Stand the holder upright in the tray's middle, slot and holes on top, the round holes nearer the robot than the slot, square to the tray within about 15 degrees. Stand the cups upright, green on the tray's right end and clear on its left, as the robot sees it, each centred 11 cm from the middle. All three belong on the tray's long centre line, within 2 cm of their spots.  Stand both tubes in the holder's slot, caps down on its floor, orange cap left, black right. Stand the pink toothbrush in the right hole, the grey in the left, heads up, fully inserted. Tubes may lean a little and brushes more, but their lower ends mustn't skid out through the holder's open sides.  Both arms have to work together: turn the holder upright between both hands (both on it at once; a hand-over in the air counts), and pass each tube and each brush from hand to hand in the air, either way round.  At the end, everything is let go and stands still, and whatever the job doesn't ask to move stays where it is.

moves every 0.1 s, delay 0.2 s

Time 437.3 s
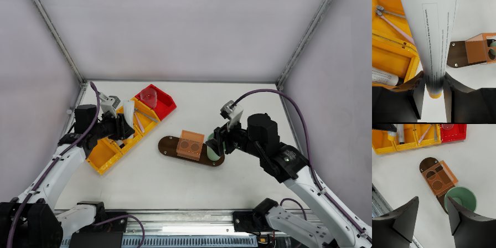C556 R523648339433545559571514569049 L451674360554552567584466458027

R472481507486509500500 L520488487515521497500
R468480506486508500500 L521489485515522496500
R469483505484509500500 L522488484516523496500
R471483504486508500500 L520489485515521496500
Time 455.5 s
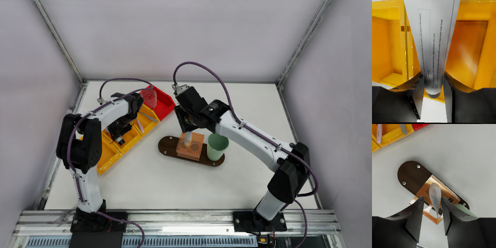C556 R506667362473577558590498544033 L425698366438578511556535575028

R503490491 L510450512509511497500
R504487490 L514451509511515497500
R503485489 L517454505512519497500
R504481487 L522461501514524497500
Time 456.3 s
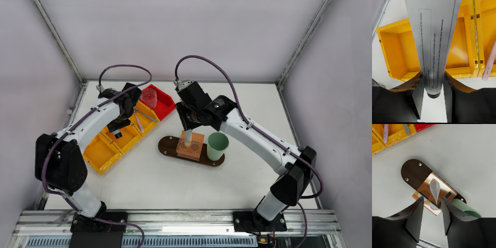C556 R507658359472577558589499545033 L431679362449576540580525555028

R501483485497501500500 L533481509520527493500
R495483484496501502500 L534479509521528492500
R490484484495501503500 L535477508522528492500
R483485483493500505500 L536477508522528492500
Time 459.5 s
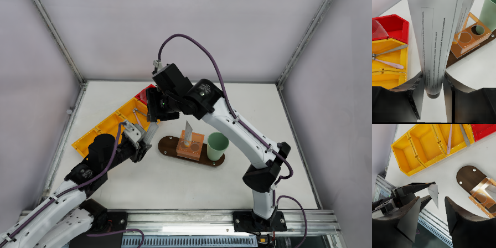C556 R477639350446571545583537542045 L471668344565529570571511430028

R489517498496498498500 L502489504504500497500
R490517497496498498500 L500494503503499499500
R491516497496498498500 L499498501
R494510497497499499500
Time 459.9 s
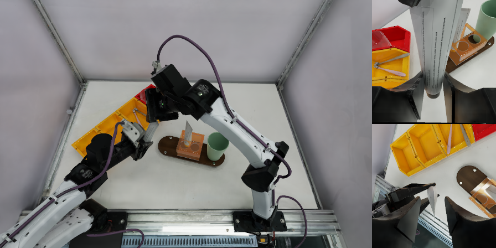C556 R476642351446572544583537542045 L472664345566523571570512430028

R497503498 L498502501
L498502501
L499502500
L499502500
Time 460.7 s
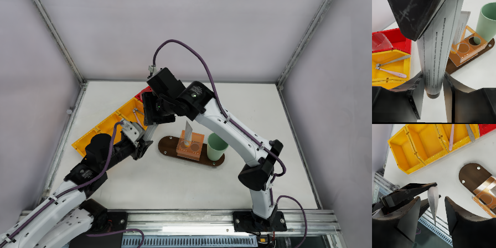C556 R474645350446574541583537542045 L472664345566522572571513431028

L500502499
L500502499
L500502499
hold
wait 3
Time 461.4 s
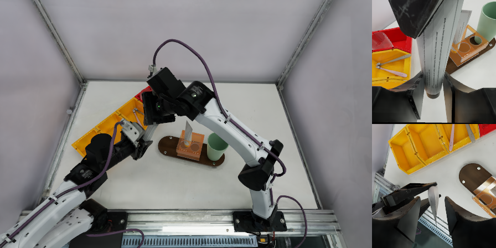C556 R474644350446573541583538542045 L471664345566523572571513431028

hold
hold
R501501500500500499460
R501501500500500499460
R501502500500500499472
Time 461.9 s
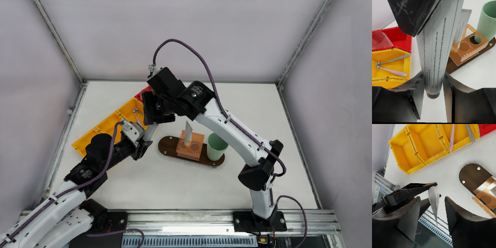C556 R474644350446573541583538542033 L471664345566523572571513431028

R500501499500499500495
hold
hold
hold
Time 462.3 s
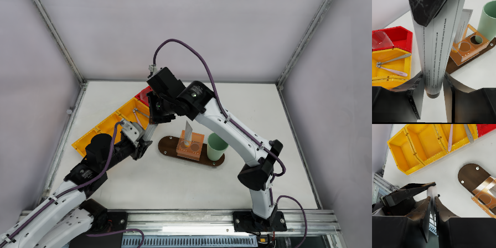C556 R474644350447574542583537541009 L471664345565523572572513431028

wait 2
L501500500500501499523
L501500500500501499523
L501499500500500499518
R501497499
R501495500
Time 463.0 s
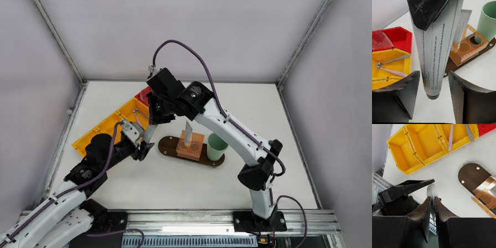C556 R474646350447575540583537541009 L471664345566523572571513431050

R501495501 L499502500
R501495501
R501495501 L492499492
R500495500 L485497485
R500495500 L474496475497498500500
R500495500 L468500469494496501500
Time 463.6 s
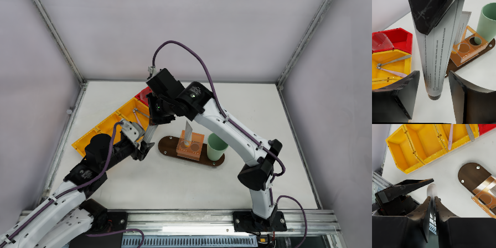C556 R474646350447575540583536542009 L471662344566520572571514431050

R500495500 L473510473490496503500
R505495498502501499492 L487520489485491502500
R509495495503501497492 L499526506480486501500
R520496490505501493492 L505526517479481500500
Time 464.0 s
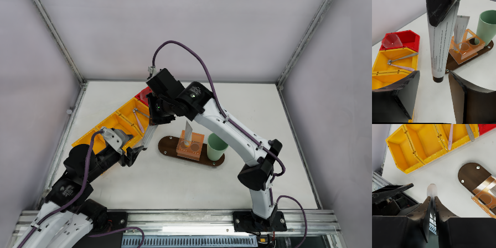C556 R474646350447575540583536542009 L462657337563517576575513435050

R530496485507501489492 L504520525480476499500
R541498482509502485492 L501512529483472497500
R546499481510502482492 L500506531486470496500
R551502480508502481492 L497505532488468497500
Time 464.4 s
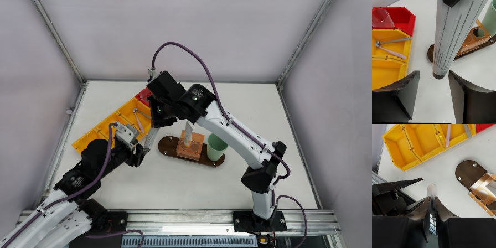C556 R479644347452575545585529544008 L467667341553536577582501443050

R554505478507501480492 L495505533489468497500
R545507487506502484492 L496499525493475496500
R548508496506503486492 L498499522493477496500
R549508501505503488492 L500499521492477496500
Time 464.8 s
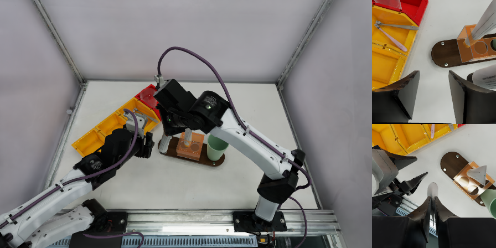C556 R491643339461577550587514547008 L469673349533548581594494466050

R543509503504503489492 L501501517492481497500
R544506508504503491492 L501508518489479498500
R546505513504504492492 L499510517488478499500
R543509521503504492492 L502511522486475499500
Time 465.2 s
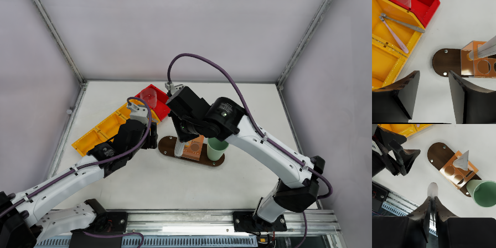C556 R501642337465578552587508548008 L470673355521553583598489482050

R535507526503503494492 L503513522485474499500
R523507531502501495492 L501515520484473499500
R514510533501500496492 L499516518484472499500
R509511533 L497516518484472500500
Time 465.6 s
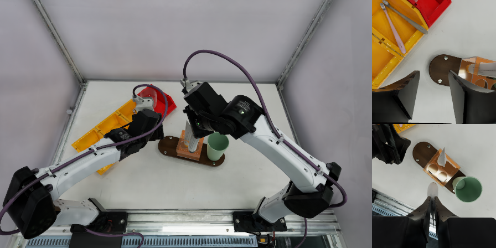C556 R513642343471578555589502545008 L474676364506563578599485504050

R505512535 L495517517483472501500
R500514533 L493518517482472501500
R497514531 L491518516482471502500
R495512527 L490518514482471503500
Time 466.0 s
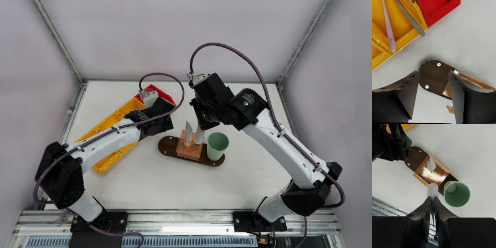C556 R517644351472579555590500544008 L480680372493573568595483528050

R494511525 L491518511481472503500
R495510524 L489520509480473503500
R495511523 L485521506480474503500
R496511519 L482518498482480504500
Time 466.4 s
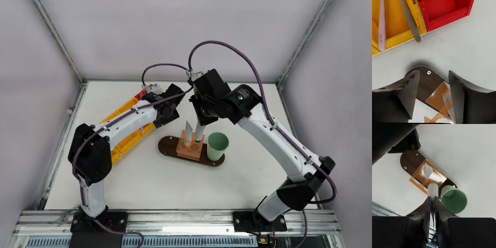C556 R516647356472579555589500546008 L483685383480583552583485554050

R496509516 L479517492484483504482
R497508513 L479515489485486504482
R498508511 L480513492487488504487
R498507511 L482513494488490504500
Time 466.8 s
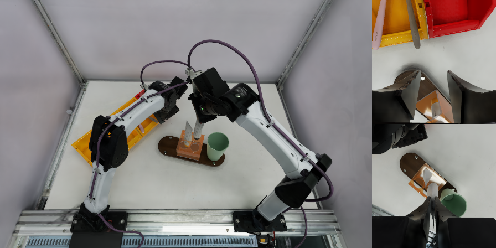C556 R515647358471578555589500546008 L481689386474588540573491568033

R499508511 L482512492489491504500
R499507510 L482511491490492504500
R499504507 L482509491491493504500
R499500503 L483508492492494504500
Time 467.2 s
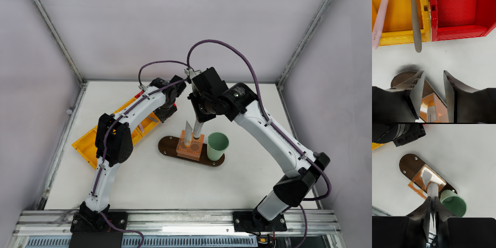C556 R515649360472579555589500545008 L480692387472590534569493572032

R500498500 L483509493492494504500
R500497499 L484507492492495504500
R500498499 L486506491493497505500
R500498499 L487504489493498505500
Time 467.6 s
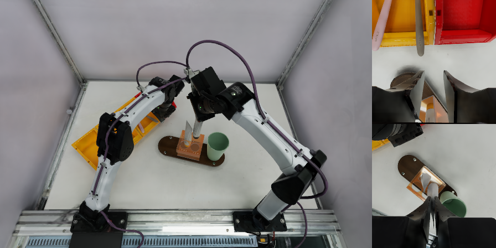C556 R515650361472579555589500545008 L478694388472591531566494575032

R500498499 L488503489494498505500
R500498499 L488503489494498505500
R501498499 L488503490494498505500
R501498499 L489502490495498504500
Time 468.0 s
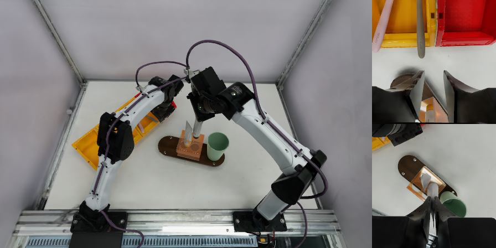C556 R515650361472579555589500545008 L478694387471591530565496576032

L491502492496499504500
L492501494497499503500
L495500496
L497500499
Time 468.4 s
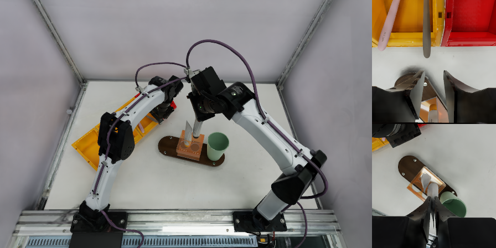C556 R515649361472579555589500545008 L476695386469591526564500576032

hold
L500500502
L500499503
L500499503
